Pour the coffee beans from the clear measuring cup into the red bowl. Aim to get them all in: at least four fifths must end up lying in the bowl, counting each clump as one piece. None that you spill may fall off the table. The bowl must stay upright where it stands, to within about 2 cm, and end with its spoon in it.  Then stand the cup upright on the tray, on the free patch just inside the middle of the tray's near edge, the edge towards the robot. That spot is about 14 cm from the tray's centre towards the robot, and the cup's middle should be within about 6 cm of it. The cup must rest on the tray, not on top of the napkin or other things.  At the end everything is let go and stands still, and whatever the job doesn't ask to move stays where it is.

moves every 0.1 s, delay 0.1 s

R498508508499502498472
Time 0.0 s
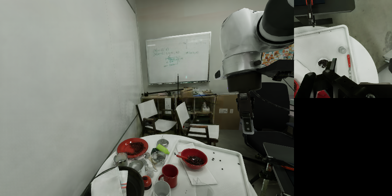C514 R569550326499595469435476428084e674445305

R495515515497504497472
R492525525496507494474
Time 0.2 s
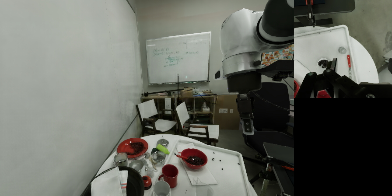C514 R569551327499595469435476428073e673444306

R489532533494509493484
R487535537494510492493
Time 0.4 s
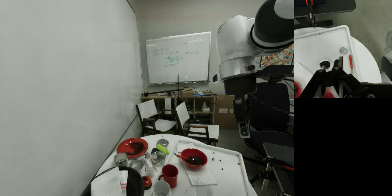C514 R568555330501594467431476431056e668444308

R486537538493510492500
R485537538493509492500
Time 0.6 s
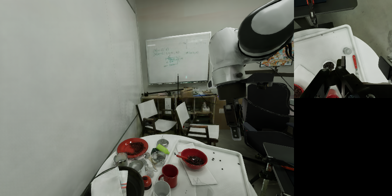C514 R567560335503593464427477436056e661443312

R484537537493509492500
R486527527495506494500
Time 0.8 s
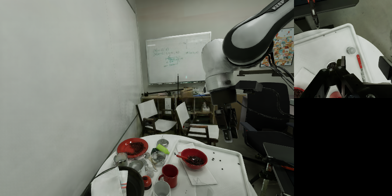C514 R566566341505592461423479440056e653444317

R486527526494507494500
R486528527494507494500
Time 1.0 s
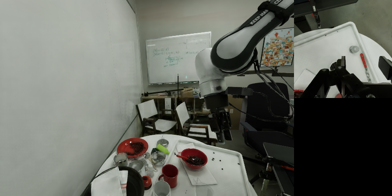C514 R565570344507591459420480443056e647445321

R486531530493509494500
R489524523494508495500
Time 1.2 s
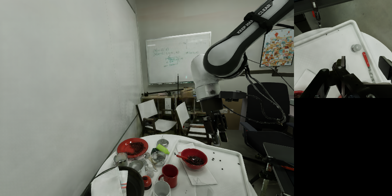C514 R563574348508590457418481446056e641446325

R489526524493508494500
R489528524493509493500
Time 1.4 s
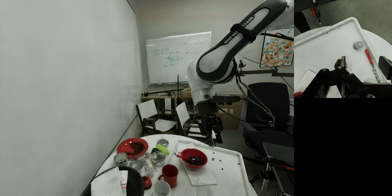C514 R562579352509589455416482449056e636449329

R488530527492510492500
R491523520493508493500
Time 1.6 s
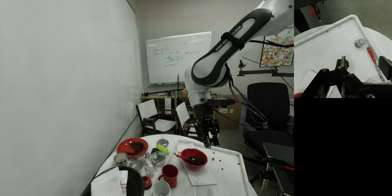C514 R561583356509588453413484453056e631451333

R491526521492508493500
R490528521492509493500
